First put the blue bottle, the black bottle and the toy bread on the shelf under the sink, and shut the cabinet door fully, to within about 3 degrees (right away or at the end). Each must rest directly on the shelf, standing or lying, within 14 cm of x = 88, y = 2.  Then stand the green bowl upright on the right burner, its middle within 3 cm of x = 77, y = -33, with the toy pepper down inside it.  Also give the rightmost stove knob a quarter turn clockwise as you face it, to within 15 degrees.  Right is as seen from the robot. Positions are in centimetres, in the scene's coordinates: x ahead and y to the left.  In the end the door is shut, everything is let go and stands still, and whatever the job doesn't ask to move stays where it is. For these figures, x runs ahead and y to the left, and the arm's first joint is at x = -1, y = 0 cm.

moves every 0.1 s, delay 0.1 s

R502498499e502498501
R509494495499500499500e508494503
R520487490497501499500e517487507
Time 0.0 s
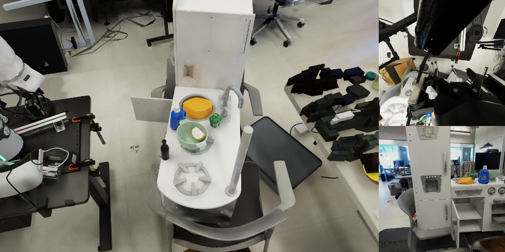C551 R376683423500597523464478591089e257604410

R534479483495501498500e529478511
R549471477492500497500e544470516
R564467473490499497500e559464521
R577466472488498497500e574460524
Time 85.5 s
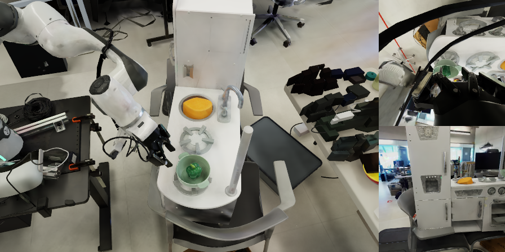C551 R488702381551585486510511599063e363623457

R453509511487500503473
R457510511486500503476
R463515511485501503485
R470518510483501502494
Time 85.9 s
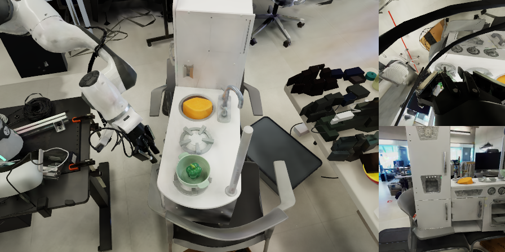C551 R474709386547585477509521597038e355621467

R476520508482501502500
R484526505481501501500
R491529504481502501500
R496529502482502500500
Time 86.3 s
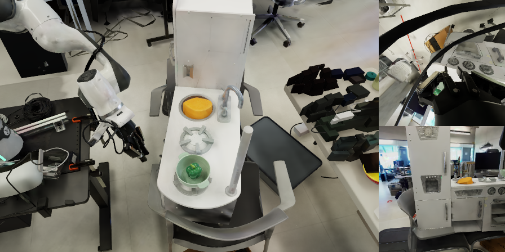C551 R464719391544583466506534594035e350624475

R502518498485503499500
R506513497487503498500
R508509496488503497500
R509507497489503497500
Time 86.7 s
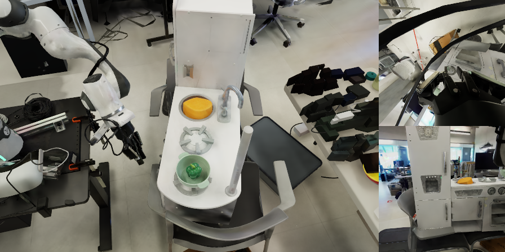C551 R460729394541580457505546589035e350634482

R509506498490502497500
R510504498491502497500
R511502498492502496500
R512500498493502496500
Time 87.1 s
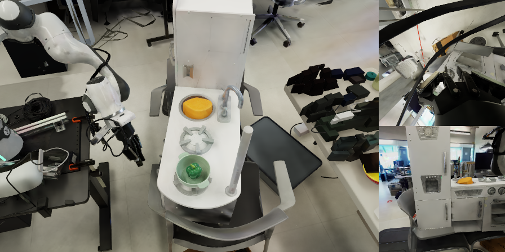C551 R459733394540577451505552586035e349640486

R512500498494502496500
R512500499494502496500
R513499499494502497500
R514497499495501496500
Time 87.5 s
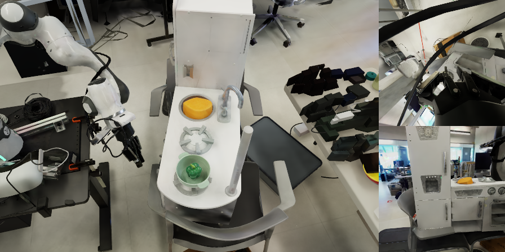C551 R458736395540576448505555584035e349644488

R515494498496501496500
R515493498497501496500
R515492497498501496500
R516491498498501496500
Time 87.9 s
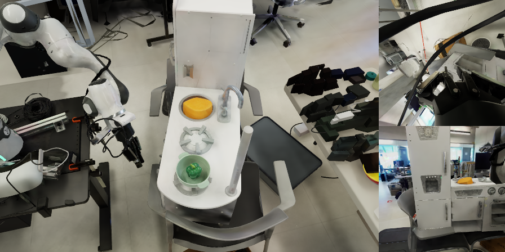C551 R458737395540575447505556583035e348646489

R514493498498501497500
R512494497
R507496496
R504499496
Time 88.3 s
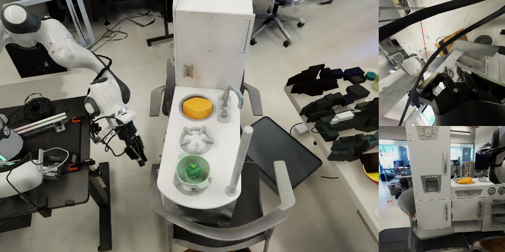C551 R461735395542572445507557582035e349648489

R501500497
hold
hold
R498501502
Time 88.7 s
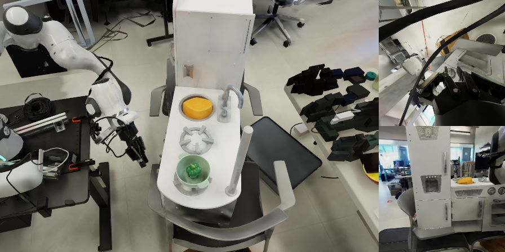C551 R462735394542572444508558581035e349649489

R498501503
R498501503
R498501503
R498500502
R499500502
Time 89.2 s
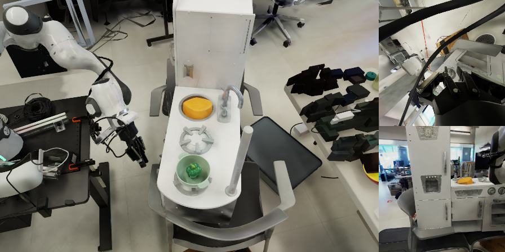C551 R462735394542572445508558581035e350649489

R499499502
R508505497
R517510492502500500500
R526516487
R532520482503500500500
R532522480
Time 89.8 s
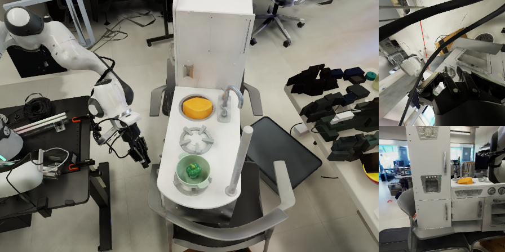C551 R465736393542573446508556583035e352650487

R529522481
R521518487
R513515493
R507512498499498500464
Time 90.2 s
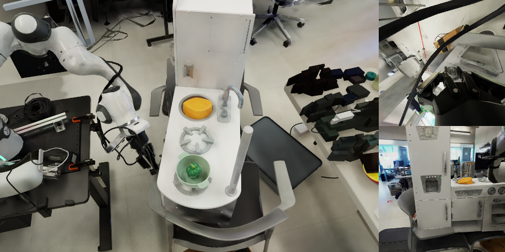C551 R472740388541575448509554584035e359652482

R503510500499498500464
R502509499499499500467
R502507497499499500476
R502504496499500499486
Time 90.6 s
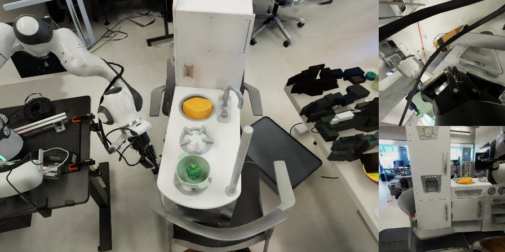C551 R473741389541575448508554584013e360653482

R500502498499500500488
R500502498499500500488
R500502498499500500488
R500502498
R500502498
R500502498
R500502498
R500502499507500499490
R500503499516500499490
R500503500524500499490
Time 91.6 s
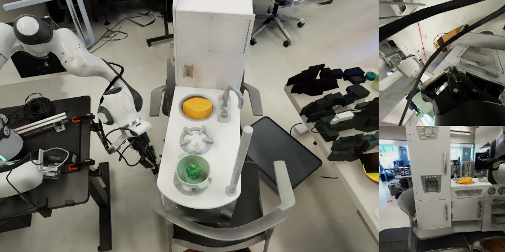C551 R473741389542575449508553584012e361652481

R500503500530501499490
R500503501533501499490
R500503501534500499490
R500503502533500499490
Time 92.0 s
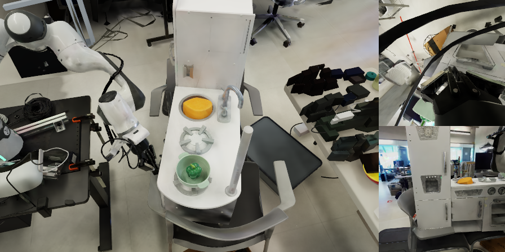C551 R473741389542585467509532594012e364640472

R500503502532500499490
R500503503531500498490
R500503503530500498490
R501502503530500498490
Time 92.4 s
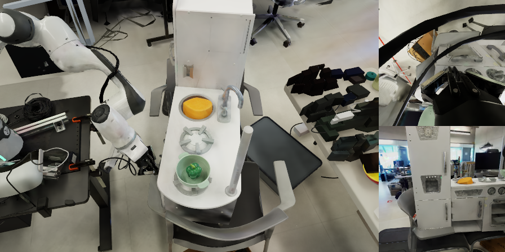C551 R473742389542591495510501600012e367629458

R501502504529500498490
R501502504529500498490
R501502504529500498490
R501502505529500498490
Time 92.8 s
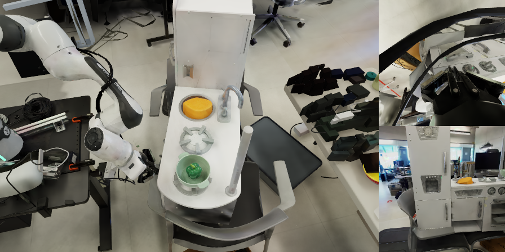C551 R473742390543588521509473596012e370625445

R501501505529499498490
R501501505528499498490
R501501506528499498490
R501500506529499498490
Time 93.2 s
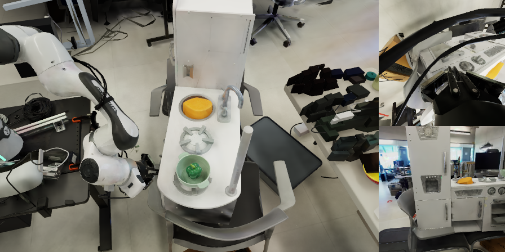C551 R473741390544578545508447584012e374626431

R501500506529499498490
R501500507530499498490
R501499507530499499490
R501499507522499500490
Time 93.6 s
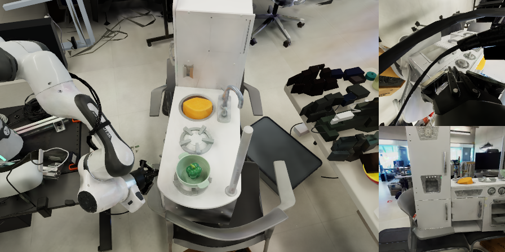C551 R473741390545561565506426567012e377630419

R501499506514499501490
R501499506507499502520
R501499506504500502520
R501499506503500502519
